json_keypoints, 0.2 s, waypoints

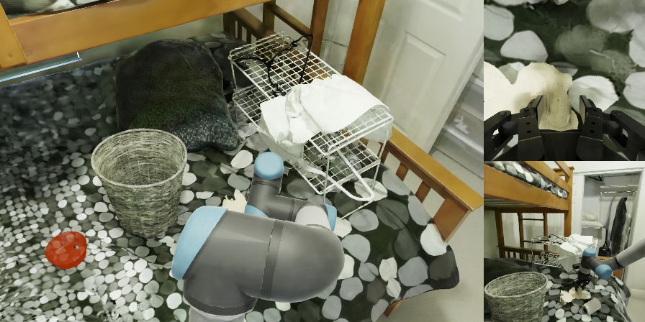R 665 213 101, 23 4 -97, 8 -100 -2, 44. Camera -29 44 1106, 63 23 -74, 34 -94 0
{"arm": {"points": [636.7, 207.9, 218.0, 661.9, 244.9, 102.1, 667.3, 180.9, 100.6]}}

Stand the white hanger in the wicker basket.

{"arm": {"points": [618.7, 193.1, 257.8, 649.0, 230.4, 143.2, 655.1, 166.4, 142.1]}}
